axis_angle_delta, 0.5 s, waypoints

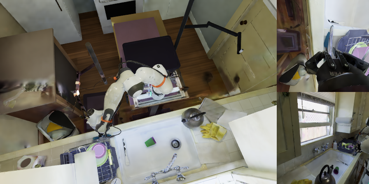R 280 -580 49, 40 3 -92, 92 3 40, 28. Camera 508 -296 1552, -35 7 -93, 20 98 0

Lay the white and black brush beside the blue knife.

position: 1.3 13.5 1.0; rotation: -0.30 0.50 0.81 6.1; gripper: 2.8
